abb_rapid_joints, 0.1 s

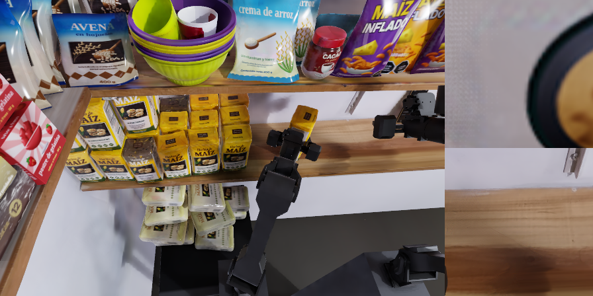R joints 1 69 74 -43 0 1, 352 -223 288, 78 2 -63, 1 -100 -1, 86. L joints -27 117 52 56 3 0, 472 -20 111, 86 -49 -16, -50 -87 1, 70. Camera -115 294 794, 62 -3 -79, -5 -100 0
T_ROB_R: MoveAbsJ [1.1,69.1,73.8,-43.4,-0.2,0.7], vmax, fine, tool0;
T_ROB_R: g_MoveTo 85.9;
T_ROB_L: MoveAbsJ [-27.1,116.5,51.7,55.5,2.7,0.0], vmax, fine, tool0;
T_ROB_L: g_MoveTo 69.9;

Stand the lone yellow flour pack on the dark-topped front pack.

T_ROB_R: g_MoveTo 86.0;
T_ROB_L: MoveAbsJ [-27.2,117.1,51.3,58.2,2.4,-0.2], vmax, fine, tool0;
T_ROB_L: g_MoveTo 30.3;
